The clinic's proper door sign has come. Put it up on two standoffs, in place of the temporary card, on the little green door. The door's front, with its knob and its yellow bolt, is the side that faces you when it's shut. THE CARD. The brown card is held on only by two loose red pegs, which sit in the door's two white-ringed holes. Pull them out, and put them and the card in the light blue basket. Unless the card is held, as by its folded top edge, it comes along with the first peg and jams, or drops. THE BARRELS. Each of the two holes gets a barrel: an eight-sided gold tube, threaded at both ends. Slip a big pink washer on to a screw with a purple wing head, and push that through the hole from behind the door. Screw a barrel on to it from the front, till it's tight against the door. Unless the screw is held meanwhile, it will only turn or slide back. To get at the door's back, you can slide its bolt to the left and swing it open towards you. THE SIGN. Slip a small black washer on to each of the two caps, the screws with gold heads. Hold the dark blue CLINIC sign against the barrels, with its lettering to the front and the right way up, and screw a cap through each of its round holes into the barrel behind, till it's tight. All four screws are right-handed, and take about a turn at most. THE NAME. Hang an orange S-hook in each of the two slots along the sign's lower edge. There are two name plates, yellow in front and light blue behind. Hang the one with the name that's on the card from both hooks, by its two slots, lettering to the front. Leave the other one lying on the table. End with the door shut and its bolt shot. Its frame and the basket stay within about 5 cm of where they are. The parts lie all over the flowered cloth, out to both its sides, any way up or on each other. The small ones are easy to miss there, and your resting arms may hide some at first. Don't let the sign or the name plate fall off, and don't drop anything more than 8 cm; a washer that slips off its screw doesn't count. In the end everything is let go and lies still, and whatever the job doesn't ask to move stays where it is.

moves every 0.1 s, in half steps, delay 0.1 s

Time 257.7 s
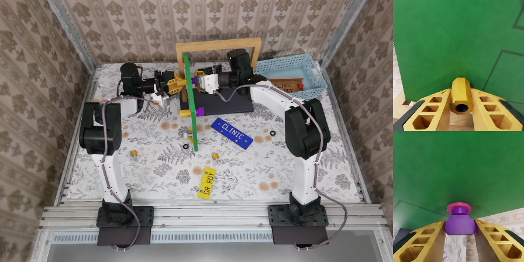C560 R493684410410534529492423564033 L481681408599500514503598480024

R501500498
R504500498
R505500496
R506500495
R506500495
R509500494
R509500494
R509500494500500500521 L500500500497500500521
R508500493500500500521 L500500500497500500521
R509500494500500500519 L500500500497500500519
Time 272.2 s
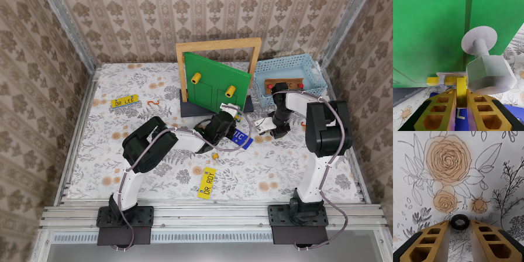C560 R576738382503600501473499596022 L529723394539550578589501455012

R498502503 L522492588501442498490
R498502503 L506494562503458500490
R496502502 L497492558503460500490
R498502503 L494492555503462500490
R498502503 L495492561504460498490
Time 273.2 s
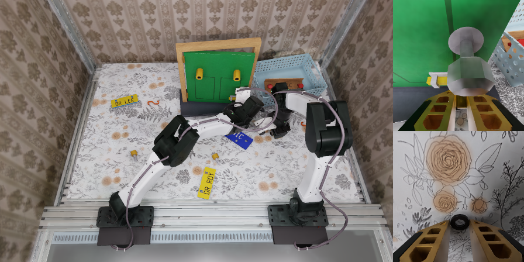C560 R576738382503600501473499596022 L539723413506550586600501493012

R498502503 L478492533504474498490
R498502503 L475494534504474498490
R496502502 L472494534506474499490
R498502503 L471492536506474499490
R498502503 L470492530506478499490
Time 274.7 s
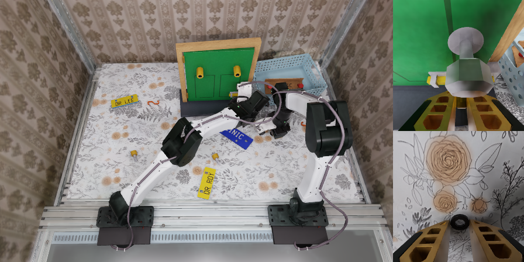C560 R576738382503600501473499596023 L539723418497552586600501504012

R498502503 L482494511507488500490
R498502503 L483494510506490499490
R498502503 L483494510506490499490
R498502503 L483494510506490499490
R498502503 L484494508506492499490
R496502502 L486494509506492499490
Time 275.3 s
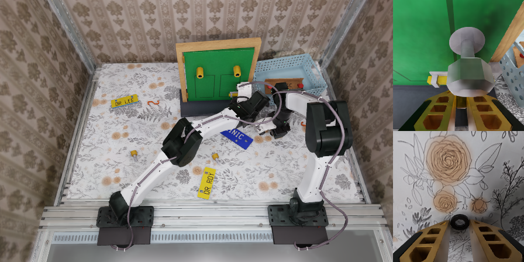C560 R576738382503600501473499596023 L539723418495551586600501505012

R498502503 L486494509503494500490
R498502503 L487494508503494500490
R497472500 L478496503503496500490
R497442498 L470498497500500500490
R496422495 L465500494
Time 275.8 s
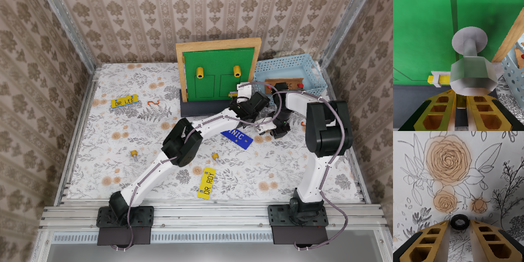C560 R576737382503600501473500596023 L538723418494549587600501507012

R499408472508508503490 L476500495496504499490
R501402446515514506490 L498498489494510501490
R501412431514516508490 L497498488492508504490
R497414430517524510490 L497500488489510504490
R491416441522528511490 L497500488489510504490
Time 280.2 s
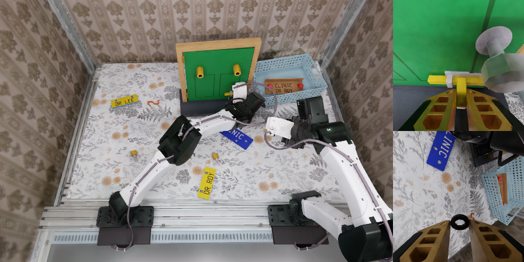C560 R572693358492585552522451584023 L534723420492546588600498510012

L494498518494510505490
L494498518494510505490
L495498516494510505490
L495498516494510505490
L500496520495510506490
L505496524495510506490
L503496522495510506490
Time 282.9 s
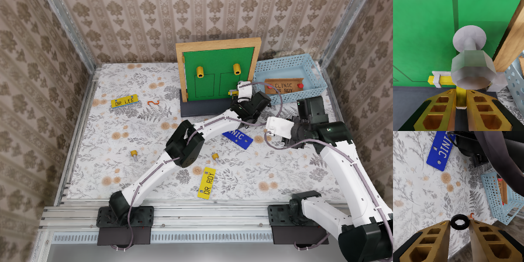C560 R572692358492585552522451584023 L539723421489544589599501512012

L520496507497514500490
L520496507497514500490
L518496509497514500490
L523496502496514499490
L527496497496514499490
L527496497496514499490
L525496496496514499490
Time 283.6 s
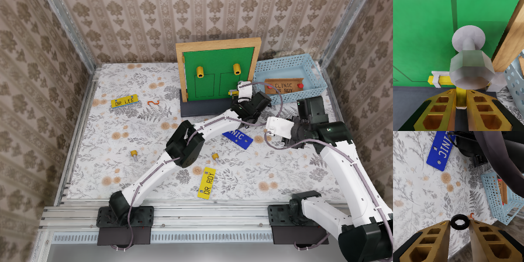C560 R572692358492585552522451584023 L539723421489544589599501512012

L524496498496514499490
L524496498496514499490
L525496496496514499490
L525496496496514499490
L524496498496514499490
L525496496496514499490
L525496496496514499490
L523498500497508500490
L520498500500500500490
L518498499
L511498498
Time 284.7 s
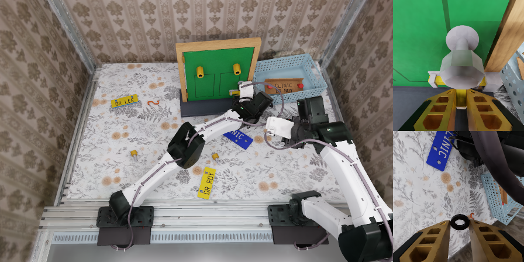C560 R572692358492585552522451584023 L540723421488544589599501513012

L507498498
L508498499
L508498499
L508498499
L508498499
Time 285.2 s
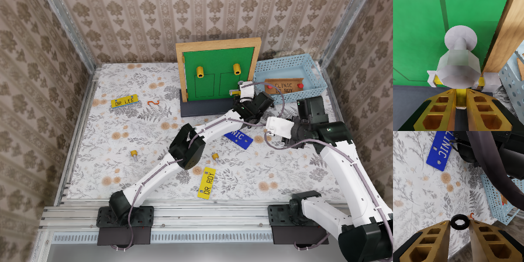C560 R571692358492585552522451584023 L540723421487543589599501514012

L508498499
L508498499
L504498498500502500515
L501498496500500500515
L505498496500502500512
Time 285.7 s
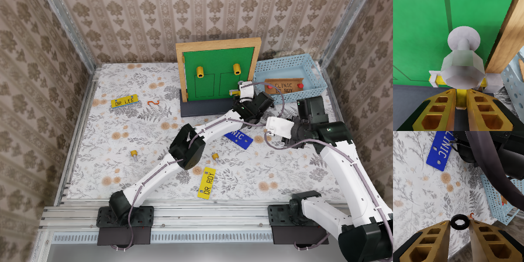C560 R571692358492585552522450584023 L538722422484542589598501518019

L526504492493514500500
L533504492491518498500
L536504492490522497500
L538504493490522497500
L539504494488524496500
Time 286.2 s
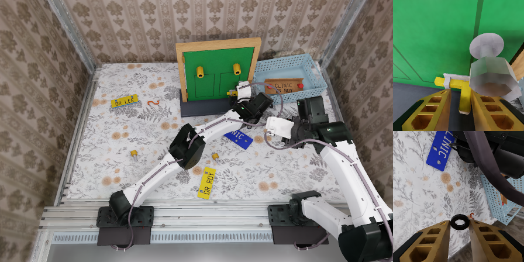C560 R571692358492585552522450584023 L535722422477538590597502524026

L540504493488524496500
L540504493488524496500
L546504489488532493500
L551506485488540493500
L554500485486542492500
L573470482488552486500
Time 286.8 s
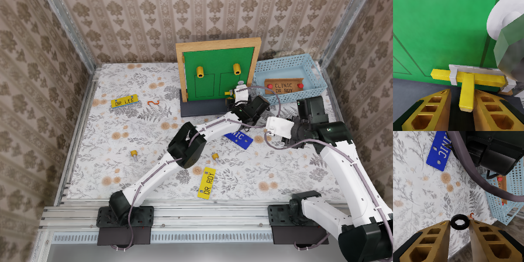C560 R571692358492585552522450584023 L532728422476539589597504525026

L587454477488558486500
L588454476488558486500
L585452476490552487500
L585452476491548488500
L584452475491546488500
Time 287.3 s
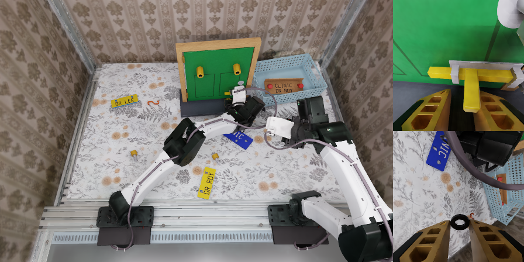C560 R571692358492585552522450584023 L532729422482540590598503518026

L585452473490544490500
L585452473488544489500
L581454475491542488500
L570460480491536488500
L563474482491532488500
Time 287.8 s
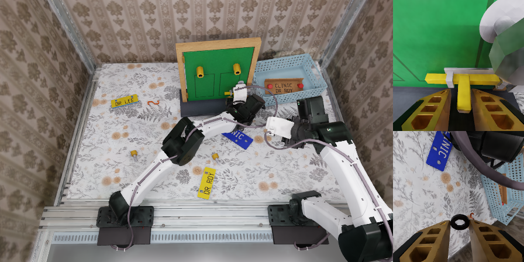C560 R571692358492585552522450584023 L534725422488541590599503512026

L555488486493526490500
L541504488492520491500
L532510491493516492500
L526510492493512492500
L520508493494508495500
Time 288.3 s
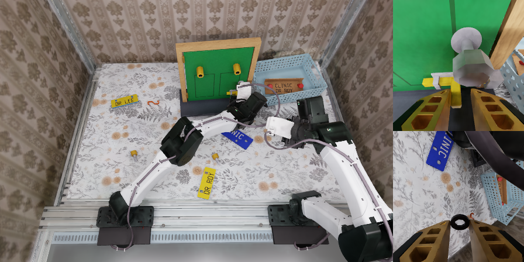C560 R571692358492585552522450584023 L539722421497543590600500503026

L515508494495506496500
L508504496
L504504498
hold
hold
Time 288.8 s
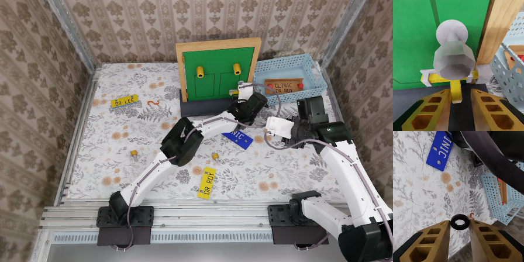C560 R571692358492585552522450584023 L542723420502545589600498498026

L496502502
L494502501
L494504501
L494504501
L493504502
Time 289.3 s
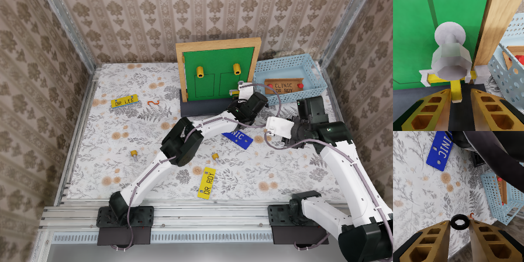C560 R571692358492585552522450584023 L542723420503545589600497498026

L494504501
L494504501
L494504501
L481494476497498508500
L470484450493498510500
L465480447492498511500
L445478467488498513500
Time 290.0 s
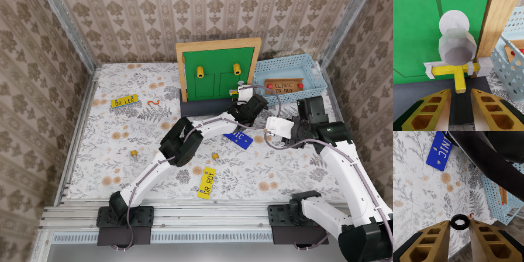C560 R571692358492585552522450584023 L540723416502548588600500498026

L422490491485498516500
L400514503478498523500
L388530506471500526500
L384536508468502526500
L386536500465504527500
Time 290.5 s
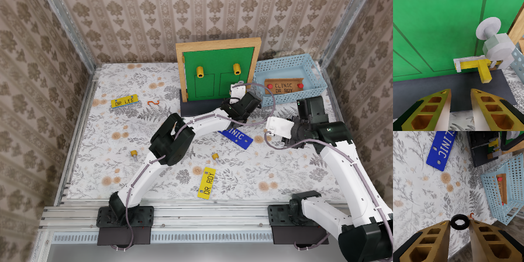C560 R571692358492585552522450584023 L529720413497555583600508499026

L393532490465506524500
L396532482463508523500
L395534477462508521500
L423528480470508517500
L422528474468506516500
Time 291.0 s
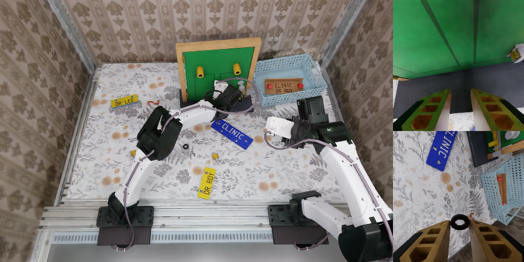C560 R571692358492585552522450584023 L510724414490568572598518497026

L418530466466508515500
L401532459462506517500
L418524469470506513500
L418522466469504512500
L418526456467506511500
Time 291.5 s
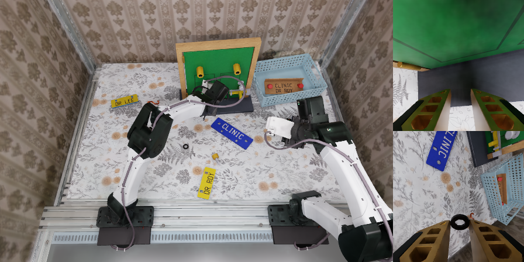C560 R571692358492585552522450584023 L497726411486578562597523493026

L405530444462506511500
L420526453467504511500
L420522453467502508500
L421524446464502505500
L407528434458502506500
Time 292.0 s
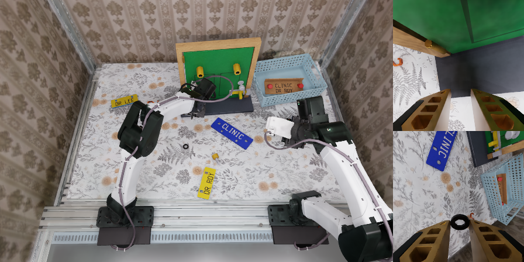C560 R571692358492585552522450584023 L485728407483585550596525490026

L422524444466502505500
L421522439465500504500
L423522433462500501500
L413524423456498502500
L429520435464498501500
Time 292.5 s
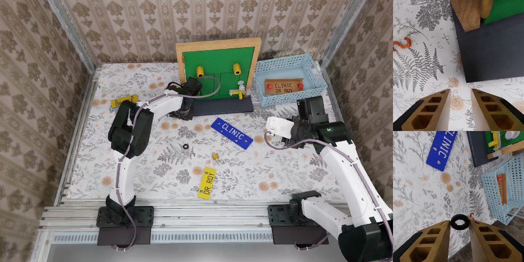C560 R571692358492585552522450584022 L472729401482592535597523489026

L428520429463496500500
L427520421460494497500
L423518415457494498500
L412514410454488495500
L414512404452486494500
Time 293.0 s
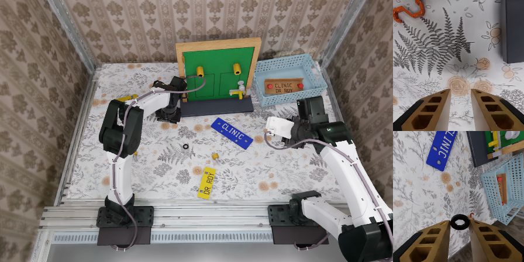C560 R571692358492585552522450584022 L459730394481596519598520493026

L429512407455488494500
L431508401454486491500
L432504397451484489500
L445504407456486489500
L446498402454484488500
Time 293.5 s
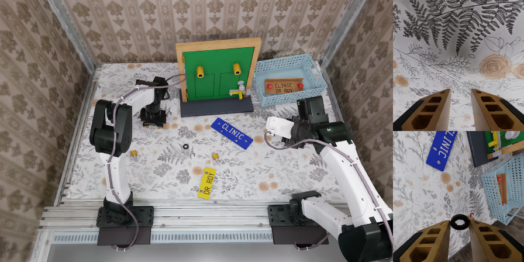C560 R571692358492585552522450584022 L446730385484599500599516502026

L447496393452480484500
L447488383448476479500
L445482379447472478500
L468484396454480481500
L481482398457484481500
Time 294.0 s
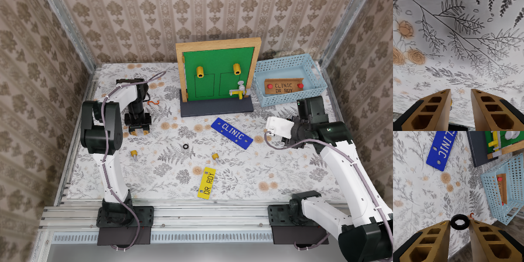C560 R571692358492585552522450584022 L434728376493598480598510517026

L488482402458484479500
L487480403460484480500
L490482413463486483500
L495482416466488482500
L501480421469490482500
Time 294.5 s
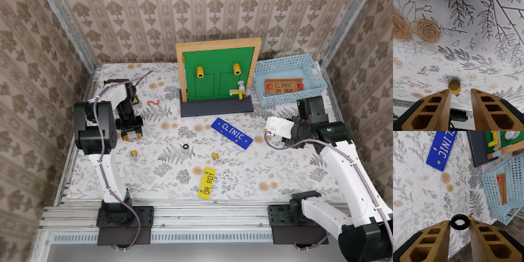C560 R571692358492585552522450584022 L429726369502595469596507526026

L503480422469490482500
L502480424470490483500
L503482425470490483500
L503482425470490483500
L504480428470490483500
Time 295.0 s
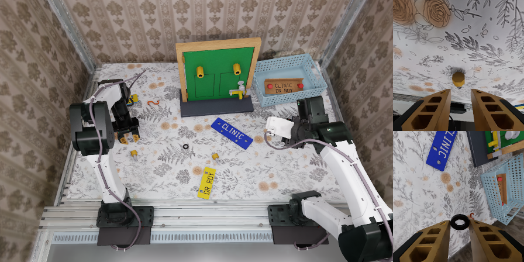C560 R571692358492585552522450584022 L428725365508593465595504532026

L506482432472492484500
L509484437474496485500
L511486441475498486500
L512486444477498488500
L511488446478498489500
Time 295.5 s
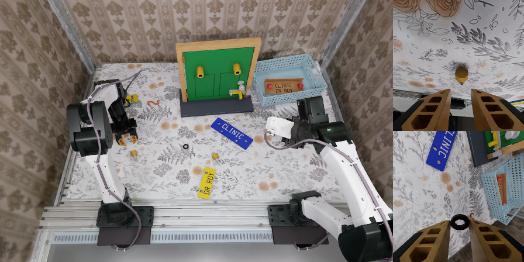C560 R571692358492585552522450584022 L427724363511592462594503535026

L511488446478498489500
L510488453480498490500
L508488466486500492500
L506490479491500496500
L502494487
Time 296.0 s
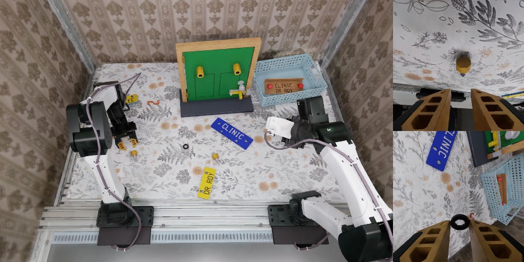C560 R572692358492585552522450584022 L428723358515588455594502535026

L500498493
hold
hold
hold
hold
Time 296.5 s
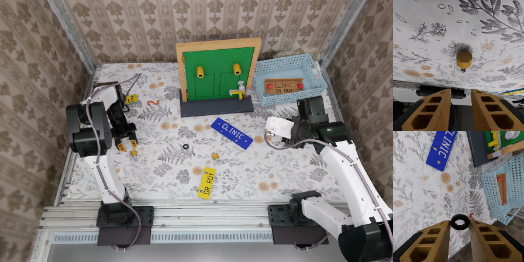C560 R572692358492585552522450584022 L428722356516587453594502535026

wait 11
L500524507501502498518
L500540513501504498518
L501554518502506497511
L500552520504506498500
L502558514
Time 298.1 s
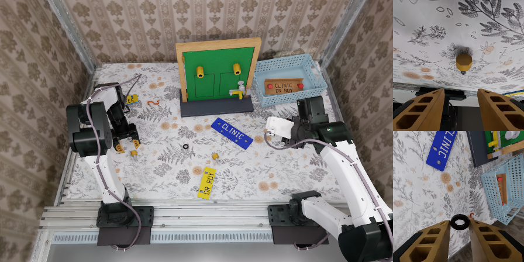C560 R572692358492585552522450584022 L428723356516587454594501535043

L504556508
L504556508
L504554508
L503552510
L504550508
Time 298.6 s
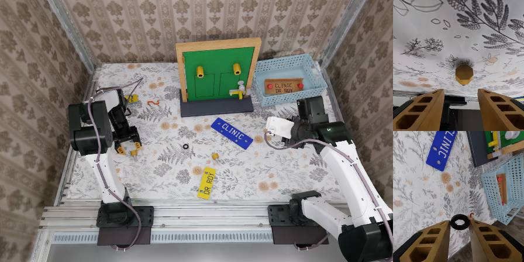C560 R572692358492585552522450584022 L428729356516588455594501534044

L504548508
L505548506
L505542506
L505536506
L504532505
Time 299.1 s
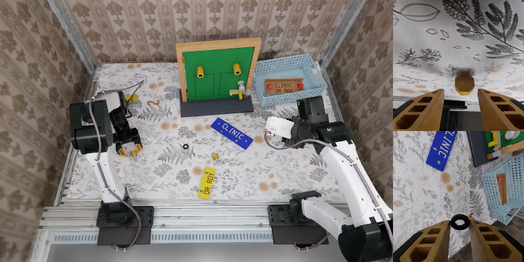C560 R572692358492585552522450584022 L428732357516588455594501534044

L504530505
L502524504
L503514502
L503504502
hold
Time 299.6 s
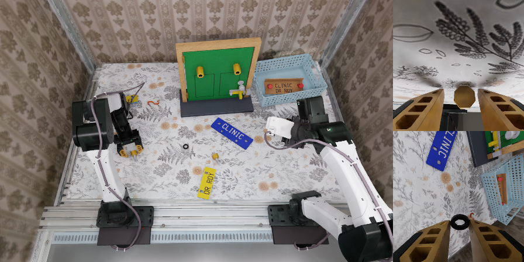C560 R572692358492585552522450584022 L428736357516587454594501534044

hold
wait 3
L504500498498500499500
L508500496
L508500496
L506500495
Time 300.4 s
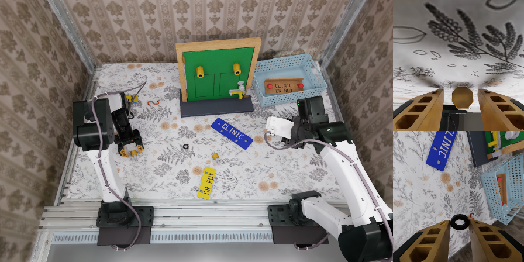C560 R572692358492585552522450584022 L429736357515588454595500533044

L504500498
hold
hold
L501500498498498499460
L501500498498498499460
L501500498498498499477
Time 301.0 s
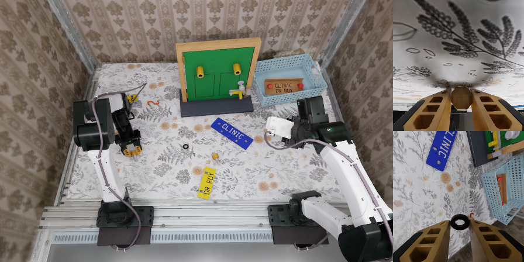C560 R572692358492585552522450584022 L429736357516587454595500532024

L500500500498498499478
L500500500498498499478
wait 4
R492494501502498504490 L505470506503500502490
R482488504504496511490 L509442514509500504490
R481486506506496512490 L507432518511500506490
R474480508508496519490 L519442534526502512490
R466474509510494523490 L530454550540502517490
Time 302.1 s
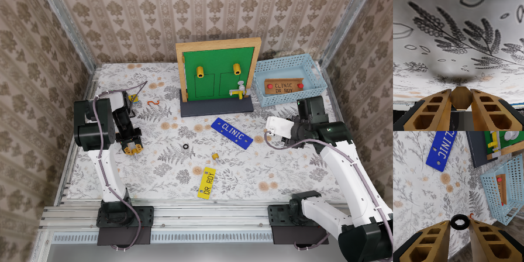C560 R571692359491585553522450584022 L431734359516588455595500533024

R460466507511492528490 L541468568551500518490
R455462507515492531490 L545484583561498518490
R455456507515492534490 L545490591567494517490
R454454505515492534490 L547488597569492514490
R462462504511494526490 L528480586559492511490
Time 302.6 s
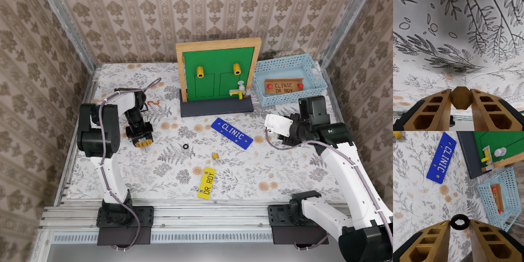C560 R566689360480580556525449582022 L442732366510596475595498530024

R462462504511492526490 L532470591561492508490
R462458504513492527490 L539464591565490506490
R465458504511492526490 L531464578558492506490
R464454501513492527490 L545452583562492501490
R463452500514490528490 L549444591565490496490
